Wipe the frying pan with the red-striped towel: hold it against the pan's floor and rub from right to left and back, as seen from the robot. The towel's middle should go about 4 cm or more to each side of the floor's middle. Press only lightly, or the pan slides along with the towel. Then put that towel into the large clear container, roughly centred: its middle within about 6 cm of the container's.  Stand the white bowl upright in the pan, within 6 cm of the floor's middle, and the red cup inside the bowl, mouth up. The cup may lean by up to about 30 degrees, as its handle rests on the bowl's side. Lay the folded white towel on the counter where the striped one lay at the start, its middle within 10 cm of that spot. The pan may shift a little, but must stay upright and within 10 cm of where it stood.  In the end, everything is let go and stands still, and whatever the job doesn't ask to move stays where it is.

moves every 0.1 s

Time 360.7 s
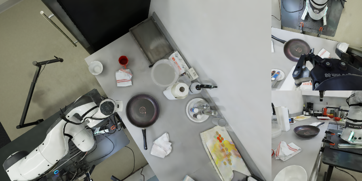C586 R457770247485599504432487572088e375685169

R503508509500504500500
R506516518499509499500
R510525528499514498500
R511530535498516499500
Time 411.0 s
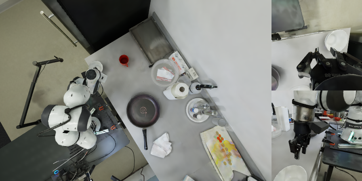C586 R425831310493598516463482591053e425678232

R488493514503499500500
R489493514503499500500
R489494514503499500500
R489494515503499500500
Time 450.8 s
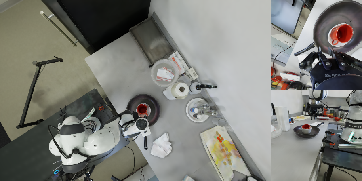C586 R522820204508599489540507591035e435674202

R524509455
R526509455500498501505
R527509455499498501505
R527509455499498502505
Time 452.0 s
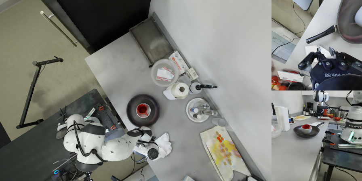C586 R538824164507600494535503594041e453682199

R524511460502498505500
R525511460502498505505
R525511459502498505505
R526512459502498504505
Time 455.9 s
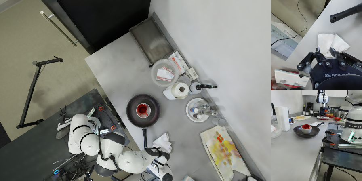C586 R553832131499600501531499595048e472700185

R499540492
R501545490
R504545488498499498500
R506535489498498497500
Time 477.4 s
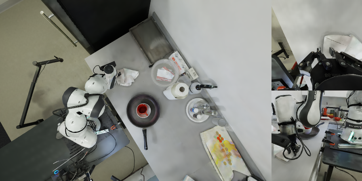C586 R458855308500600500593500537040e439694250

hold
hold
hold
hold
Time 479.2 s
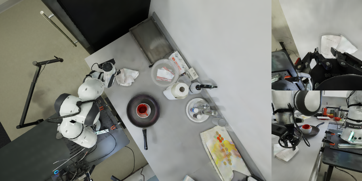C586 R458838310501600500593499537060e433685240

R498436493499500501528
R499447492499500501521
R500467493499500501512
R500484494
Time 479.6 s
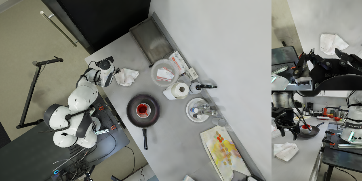C586 R458822309501600501593499537085e427677229

R500496495
R500502496
R501502498
R502501500
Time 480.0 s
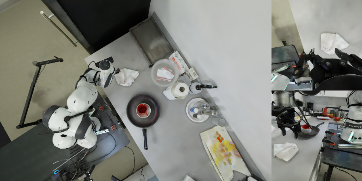C586 R458821307500600500593500537085e426677228

R502501501
R501501502
R500500503
R500500503
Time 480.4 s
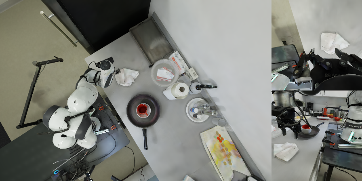C586 R458821307500600500593500537085e427677227

R500500503
R501501503
R501501502
R501502502
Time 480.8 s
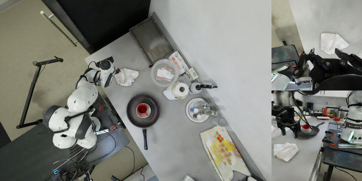C586 R458821308500600500593500537085e427677228

hold
hold
hold
hold
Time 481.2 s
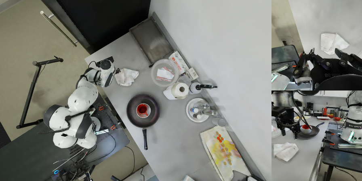C586 R458822308500600499593501537085e427677228

hold
hold
hold
hold
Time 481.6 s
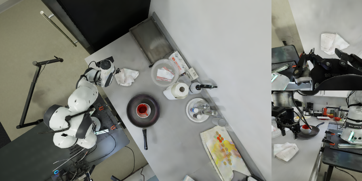C586 R458822308500600499593501537085e427677228

hold
hold
hold
hold
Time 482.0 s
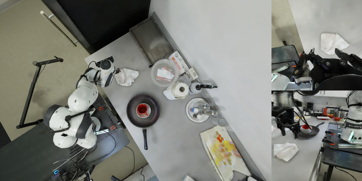C586 R458822308500600499593501537085e427677228

hold
hold
hold
hold
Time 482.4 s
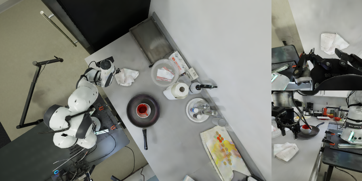C586 R458822308500600499593501537085e427677228

done
